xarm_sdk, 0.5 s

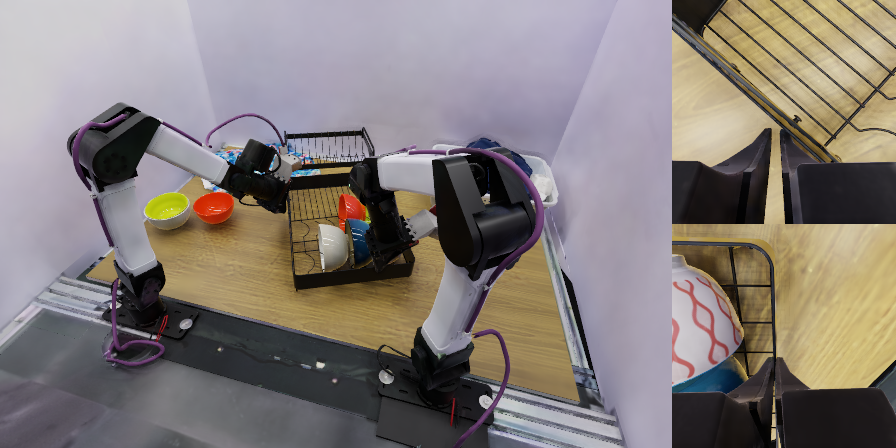R 217 -162 76, 14 -26 -95, -90 -44 -1, 3. L 391 148 49, 71 -25 -66, -40 -91 -8, 8. Camera -330 -207 652, 74 20 -65, 27 -96 0
right.set_servo_cartesian([217.4, -161.8, 76.4, -179.2, -17.2, -64.0])
right.set_gripper_position(29)
left.set_servo_cartesian([391.4, 148.3, 49.1, -172.9, -48.5, -29.0])
left.set_gripper_position(85)

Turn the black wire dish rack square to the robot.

right.set_servo_cartesian([189.7, -105.7, 88.9, -183.0, -14.8, -66.7])
right.set_gripper_position(0)
left.set_servo_cartesian([439.4, 99.9, 56.6, -179.0, -49.7, -28.7])
left.set_gripper_position(89)
